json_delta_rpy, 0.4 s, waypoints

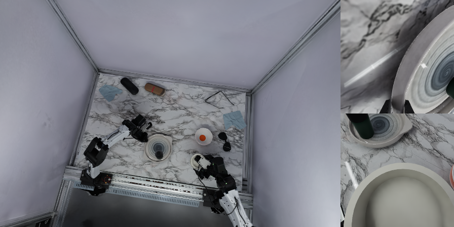R 176 -236 148, 32 61 -73, 88 -48 -2, 94. L 284 124 28, -20 -45 -87, -32 -81 49, 16. Camera 64 -65 1439, 29 4 -96, 15 -99 1

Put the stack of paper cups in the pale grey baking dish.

{"right": {"position": {"x": 8.2, "y": 1.4, "z": 2.7}, "rotation": {"roll": 0.0, "pitch": -1.8, "yaw": -1.4}}, "left": {"position": {"x": 0.1, "y": 0.0, "z": -0.1}, "grip": 0.16}}
